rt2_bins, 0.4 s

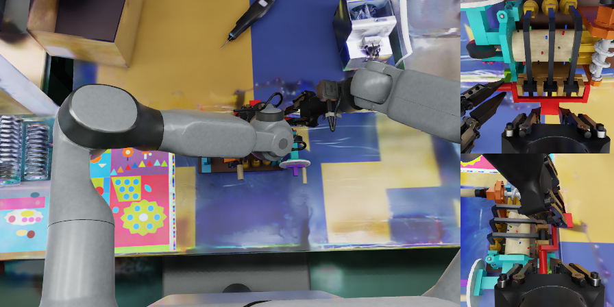R 507 -135 119, 8 50 -86, 99 2 10, 23. L 543 -57 127, 55 1 -84, -2 100 0, 30. Camera 136 23 1135, 26 -1 -96, -3 -100 0

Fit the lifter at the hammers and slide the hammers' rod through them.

0 127 121 140 128 128 128 187 128 128 128 128 128 128 255
